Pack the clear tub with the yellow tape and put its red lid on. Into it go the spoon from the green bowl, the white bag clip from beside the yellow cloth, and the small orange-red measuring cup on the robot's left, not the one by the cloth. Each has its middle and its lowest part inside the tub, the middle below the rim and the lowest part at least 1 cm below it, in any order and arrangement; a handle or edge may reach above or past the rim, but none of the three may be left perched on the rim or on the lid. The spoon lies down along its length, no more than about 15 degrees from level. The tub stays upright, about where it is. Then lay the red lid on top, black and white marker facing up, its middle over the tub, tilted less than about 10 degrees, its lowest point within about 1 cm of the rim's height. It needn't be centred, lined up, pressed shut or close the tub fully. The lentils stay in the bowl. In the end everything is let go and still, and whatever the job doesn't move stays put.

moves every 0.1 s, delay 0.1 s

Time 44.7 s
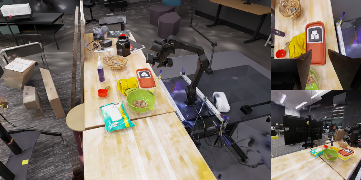C540 R532663504469586540595527513040

hold
hold
hold
hold
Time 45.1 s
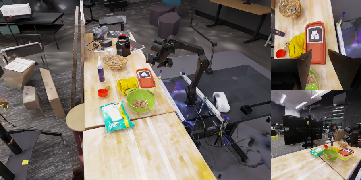C540 R532663504470586540595527513040

hold
hold
hold
hold
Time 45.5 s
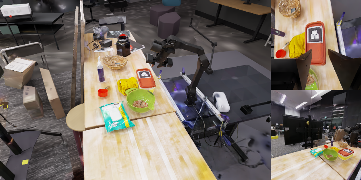C540 R532663504470586540595527513040

done
